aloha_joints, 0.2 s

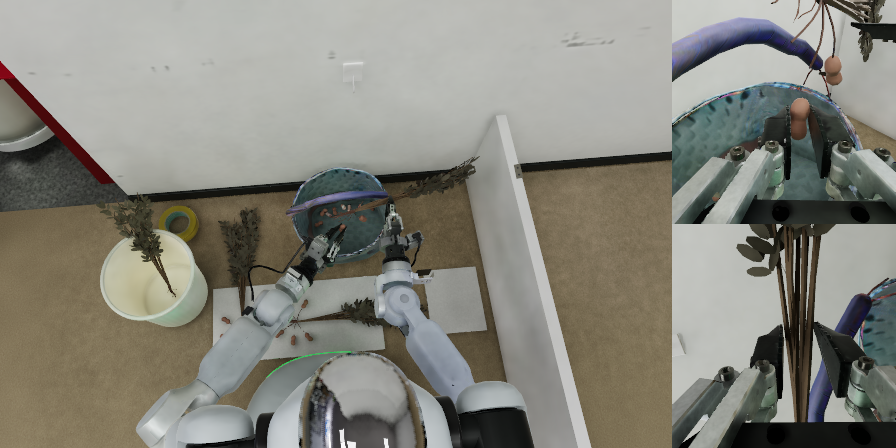R joints -67 75 4 98 111 30 -2, 569 -152 377, 99 -4 -15, -14 14 -98, 22. L joints 53 -61 15 -87 -26 -7 1, 526 -21 324, 75 -64 -18, -65 -76 -2, 13. Camera 22 17 1636, 37 -2 -93, -9 -100 -2
[0.921, -1.066, 0.260, -1.522, -0.458, -0.127, 0.023, 0.14, -1.167, 1.307, 0.068, 1.711, 1.937, 0.526, -0.032, 0.23]

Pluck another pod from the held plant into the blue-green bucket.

[0.917, -1.008, 0.221, -1.521, -0.501, -0.142, 0.067, 0.00, -1.167, 1.307, 0.068, 1.711, 1.937, 0.526, -0.032, 0.00]
